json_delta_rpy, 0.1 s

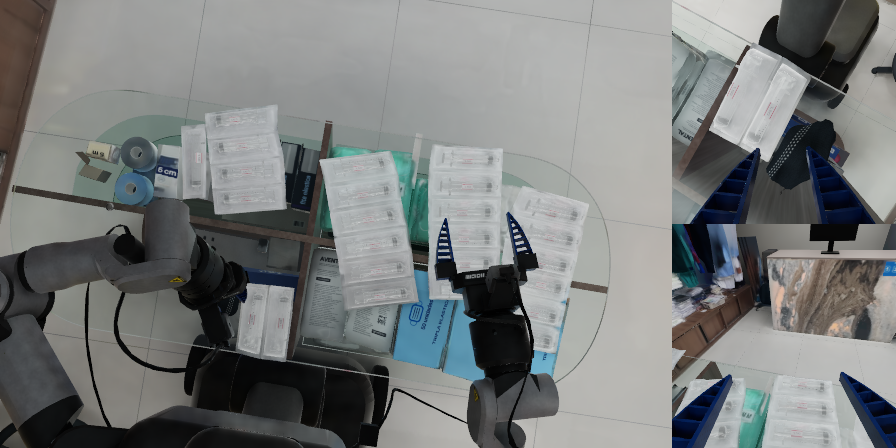R 438 -322 208, 93 25 -27, 25 -97 -2, 102. L 232 89 84, -36 -24 -90, -51 86 -2, 44. Camera 362 -84 1259, 4 0 -100, 15 -99 1

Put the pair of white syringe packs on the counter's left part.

{"left": {"position": {"x": -5.4, "y": -5.2, "z": -4.0}, "rotation": {"roll": 0.7, "pitch": -0.9, "yaw": -3.8}}}
